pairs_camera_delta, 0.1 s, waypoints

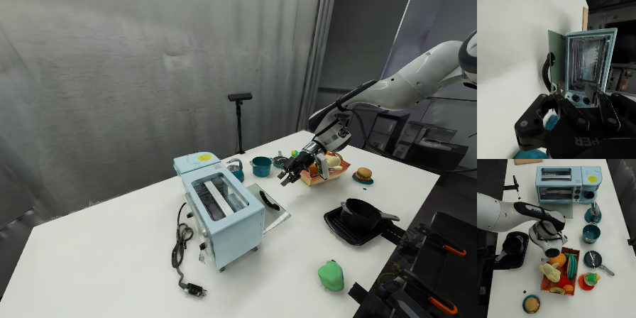R 192 95 726, -76 64 -14, -42 -64 -64, 54. Camera 587, -2 -86 -51

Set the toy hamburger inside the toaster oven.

position x=+27 y=-53 z=-36 rotation rx=+1.0 ry=-0.8 rz=-1.9 grip=+35
